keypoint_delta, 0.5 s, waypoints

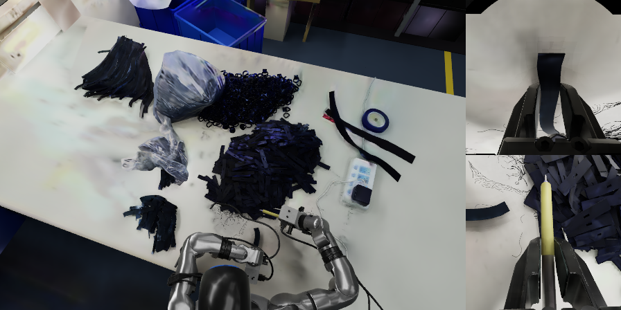R 160 989 274, -59 72 36, 36 -16 92, 12. L 53 1066 147, 2 99 14, -97 -2 23, 20. Camera 1091, -2 88 48, 100 2 0

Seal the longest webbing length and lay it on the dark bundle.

R470500478503499507494502486 L407447556511501487473500508
